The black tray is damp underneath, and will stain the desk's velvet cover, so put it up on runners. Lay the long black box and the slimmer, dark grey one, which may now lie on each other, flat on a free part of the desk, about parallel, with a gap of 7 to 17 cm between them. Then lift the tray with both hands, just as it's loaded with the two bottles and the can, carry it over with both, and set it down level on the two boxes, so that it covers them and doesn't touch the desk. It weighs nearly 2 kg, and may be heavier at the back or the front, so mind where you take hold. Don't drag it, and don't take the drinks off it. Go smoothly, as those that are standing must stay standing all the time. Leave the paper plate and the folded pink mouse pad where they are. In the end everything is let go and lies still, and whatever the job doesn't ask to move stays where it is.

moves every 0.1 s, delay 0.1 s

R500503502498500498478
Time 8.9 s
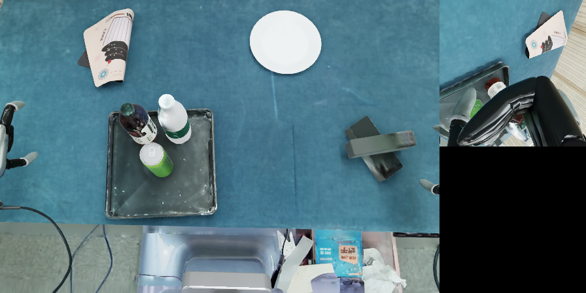C575 R603663286438566542507451587098e620595209 L396671301543572555498440580099e383605219

R499507504497499496477
R498515510493498492490
R498523514490498488500
R496530520486497484500
R495536523483497482500
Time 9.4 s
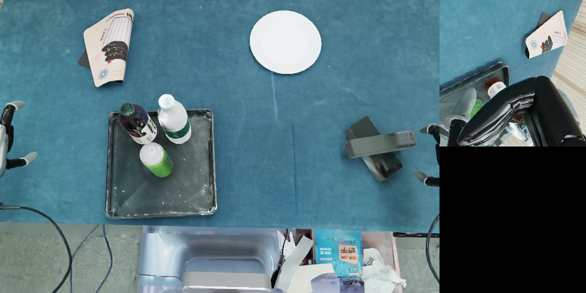C575 R603670291448579532498461592077e620594214 L396671301543572555498440580099e383605219

R493538526483496481500
R493539525483496481500
R493533522485497484500
R494527518487498487500
R496518512491499492500
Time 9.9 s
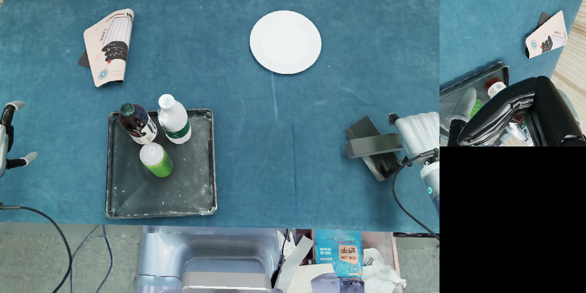C575 R601688302477597504484492598077e615593231 L396671301543572555498440580099e383605219

R496512507495500496500
R500506503498500498500
R499503501
hold
hold
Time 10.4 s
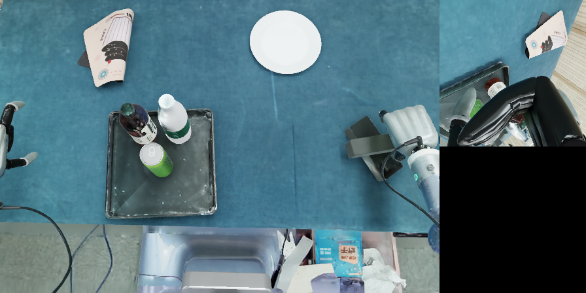C575 R600692305483598497483500599077e613594237 L396671301543572555498440580099e383605219

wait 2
R500505499
R500511499
R500521498
R500526499
R500518498
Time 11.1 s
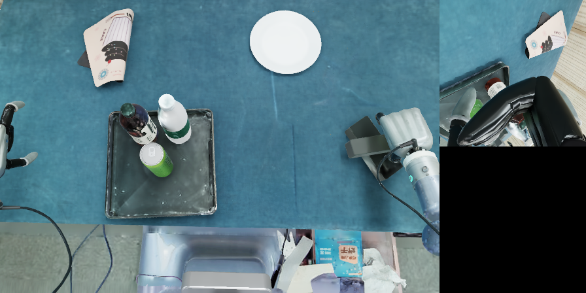C575 R600698305483599497483500599077e612598237 L396671301543572555498440580099e383605219

R500512499
R501511500
R500509498499500500460
R499504498499500500460
R500500499500501500460
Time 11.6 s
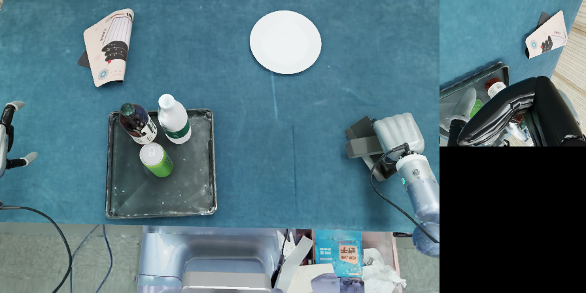C575 R600704305483598497483500598045e611604237 L396671301543572555498440580099e383605219

R500500499500500500468
R500501500500500500469
R501501500500500500469
R501493500
R500485499
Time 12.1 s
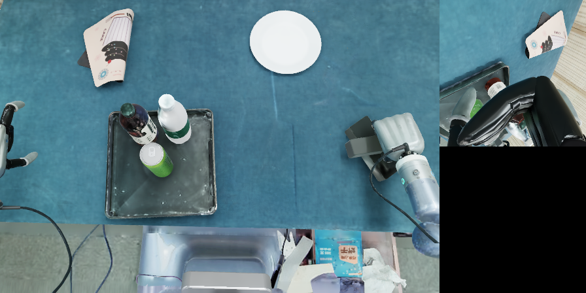C575 R600704304483598497483500599037e611603237 L396671301543572555498440580099e383605219

R501479502
R502477505
R502484505
R501492504
R501496503
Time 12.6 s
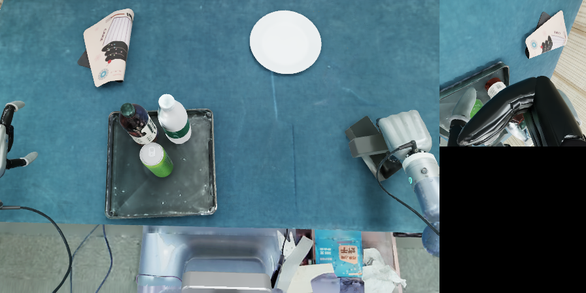C575 R600697304483598496483501599037e612597237 L396671301543572555498440580099e383605219

R501497504
R501497504
R501496503
R500497503
R500498502
hold
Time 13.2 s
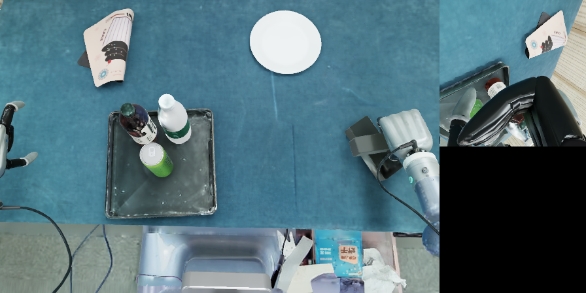C575 R600697304483598497483500599037e612597237 L396671301543572555498440580099e383605219

hold
hold
R494500502
R489501505
R472503510499501500490
R461504513499502500490
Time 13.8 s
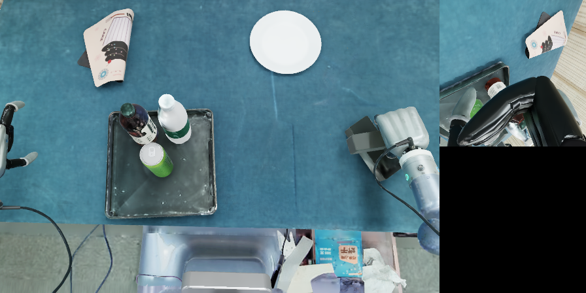C575 R597697306484599497483500599037e610598239 L396671301543572555498440580099e383605219

R446505518500503502490
R443506520500504502490
R438506521500503502490
R439506521500503501490
R440506520500503501490
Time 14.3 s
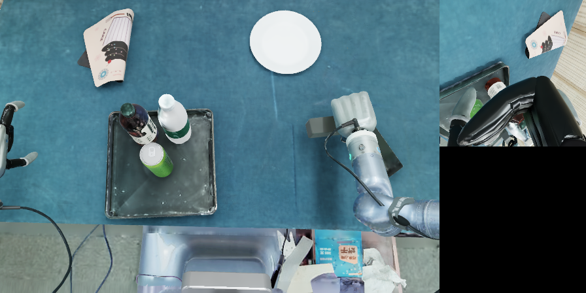C575 R569699318484599498489500599037e594608254 L396671301543572555498440580099e383605219

R439506520499503501490
R439508520
R439509520500502501490
R449518514
R459526510499501501490
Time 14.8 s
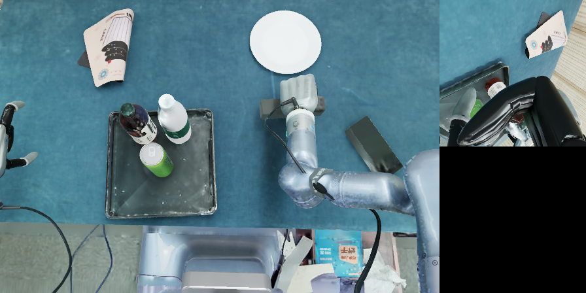C575 R543702329483599500493499600037e572616263 L396671301543572555498440580099e383605219

R478525504
R488519500
R497513499
R498510499
R499508499
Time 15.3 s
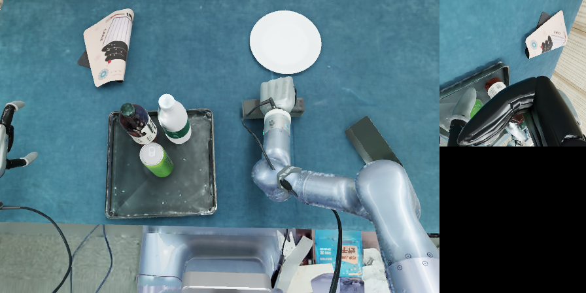C575 R535711331482598499494500600037e560624261 L396671301543572555498440580099e383605219

R500507499
R500505498
R500503498e496499501
Re496498502
hold
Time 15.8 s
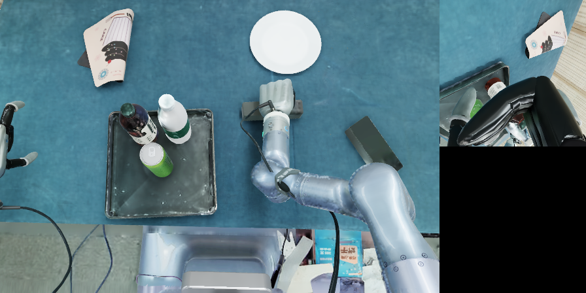C575 R535713330482598499494500600037e559625261 L396671301543572555498440580099e383605219

hold
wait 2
R500500500500500499534
R500500500500500499534
R500500500500500500524
R499502498499500500507
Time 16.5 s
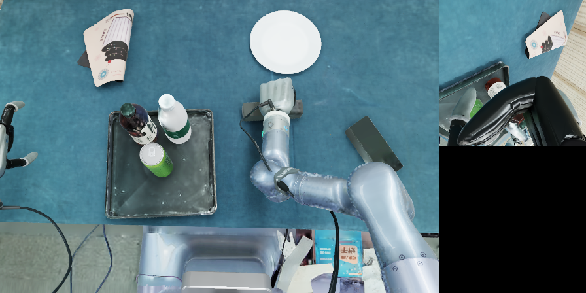C575 R535713331483599499494500600056e558624261 L396671301543572555498440580099e383605219

R499502498
hold
hold
R500493500
R500486500
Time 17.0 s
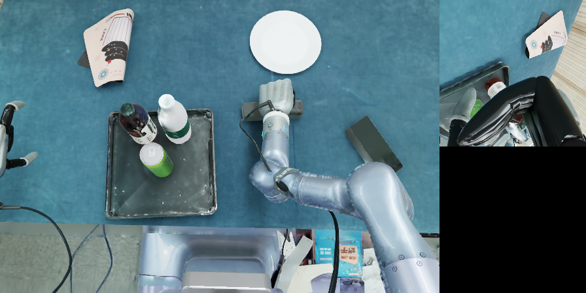C575 R535713330483599498494501600057e559624261 L396671301543572555498440580099e383605219

R503475501501502501536
R506469500501503501536
R519477496501507502519
R530488492502512503505
R546496484502519504500
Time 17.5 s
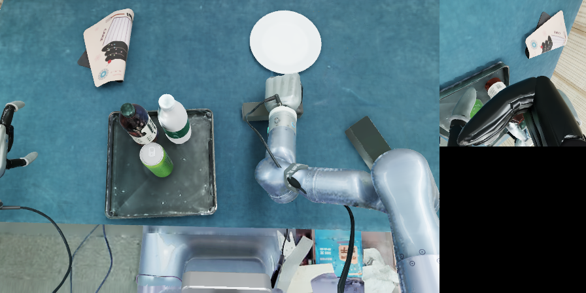C575 R539703329481598501500499600090e565617264 L396671301543572555498440580099e383605219

R553495480502522505500
R562495478502524505500
R563495477503525506500
R565495476503526506500
R564495476503526506500
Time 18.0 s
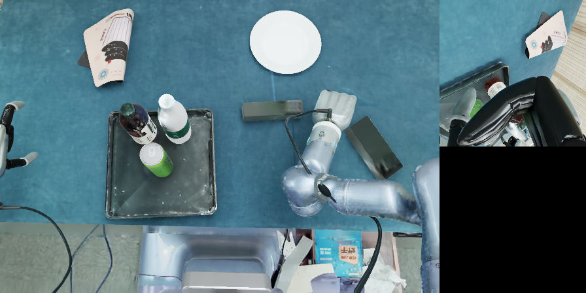C575 R566701318473595514539497592091e578619260 L396671301543572555498440580099e383605219

R563495477503525506500
R560496477502524506500
R551496480502521504500
R541497484502517504500
R526498489501511503500
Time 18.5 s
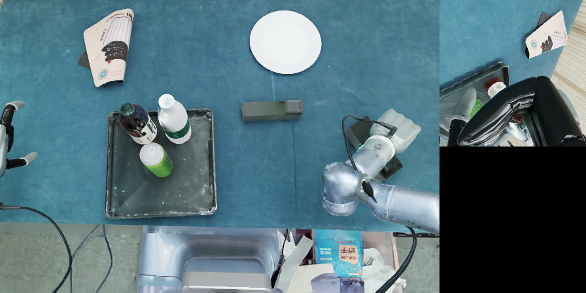C575 R593698306473592530572499569091e592618252 L396671301543572555498440580099e383605219

R518498493500507502500
R507499498500503501500
R503500499
hold
hold
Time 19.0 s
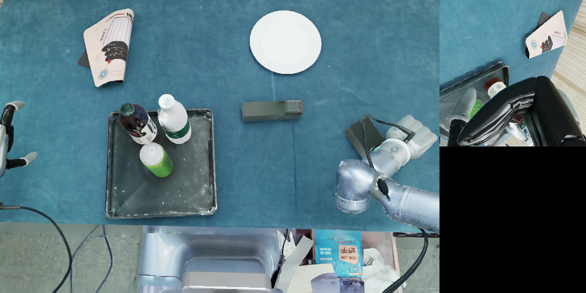C575 R599698304474591532578500563091e595617250 L396671301543572555498440580099e383605219

hold
R500504500
R500508500
R500518499
R500526498
R499529498
R499527499
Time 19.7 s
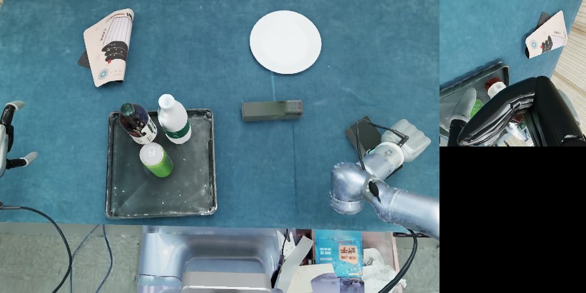C575 R600706304474591533578500562091e593621249 L396671301543572555498440580099e383605219

R499519499
R499513499
R500506500500499500460
R500503500500499500460
R500501500500500500460
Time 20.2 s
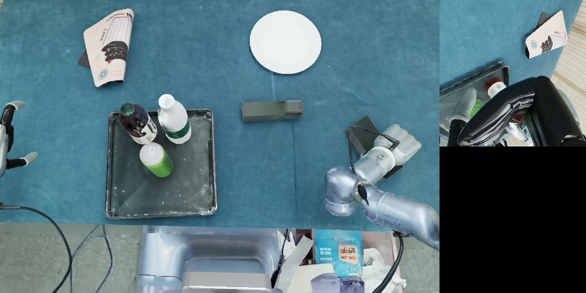C575 R599713304474591532578500563068e590626248 L396671301543572555498440580099e383605219

R501500500500500500460
R501500500500500500460
R501500500500500500460
R501494500
R501488500
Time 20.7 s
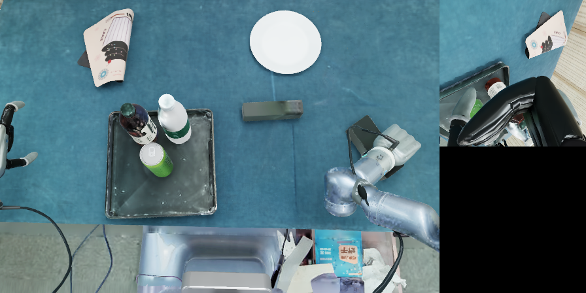C575 R599713303473591532577501563059e590625248 L396671301543572555498440580099e383605219

R502473501
R504462503
R504466504
R503476504
R501488502
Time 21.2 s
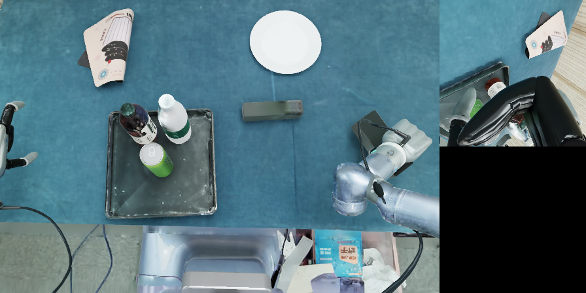C575 R599702303473591531577501563059e595619249 L396671301543572555498440580099e383605219

R502493503
R501496502
R501496503
R501496503
R501496503
R502497502
R501498501
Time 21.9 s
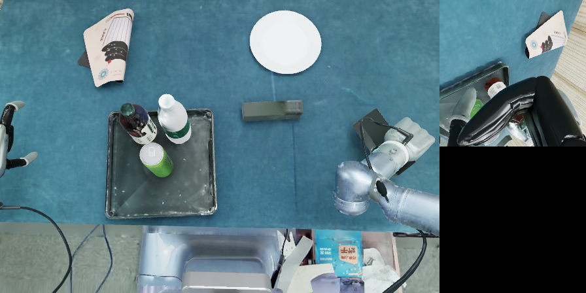C575 R599700303473591532578501563059e595618250 L396671301543572555498440580099e383605219

hold
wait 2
R496500500500498500490
R491501499500495500490
R480503496500489500490
R471505493500485500490
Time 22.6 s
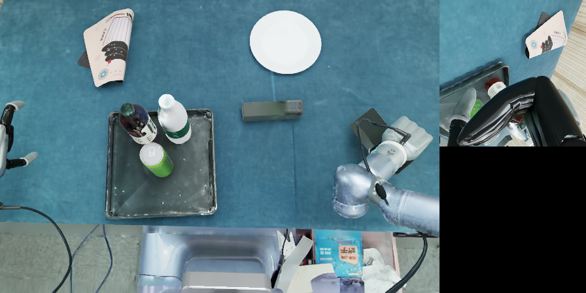C575 R595699303471591530572500569059e595618250 L396671301543572555498440580099e383605219

R458507490500479500490
R450508489500475500490
R444508488499473500490
R443508488499472500490
R441508488500470501490
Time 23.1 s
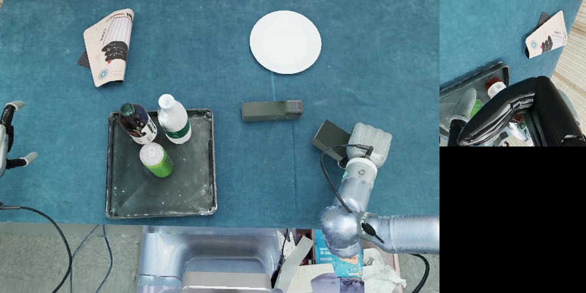C575 R574702299462591518542500591059e593620250 L396671301543572555498440580099e383605219

R441509487500470501490
R442509487499471500490
R443508487499472500490
R453509490500477501490
R462510491500481501490
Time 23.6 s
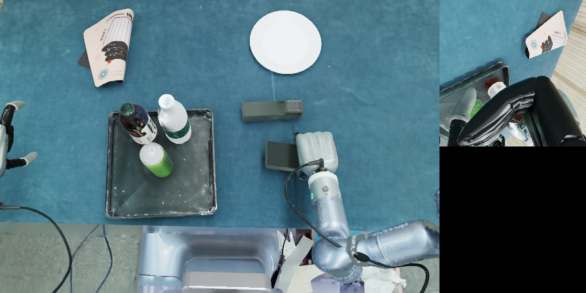C575 R546706295458591497494500600059e588621254 L396671301543572555498440580099e383605219

R477511494499489500490
R485511495499493500490
R494511497
R497510497
R498508497
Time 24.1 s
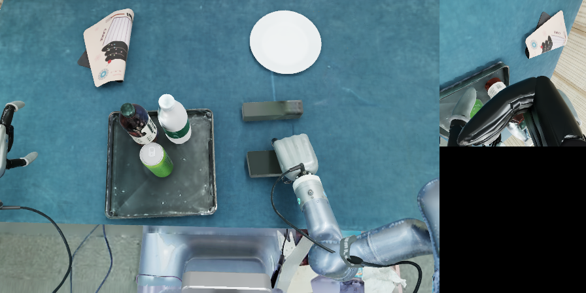C575 R538710293459591491478500598059e584622255 L396671301543572555498440580099e383605219

R499507497
R499505498
R499503498
R499502497
R499502497
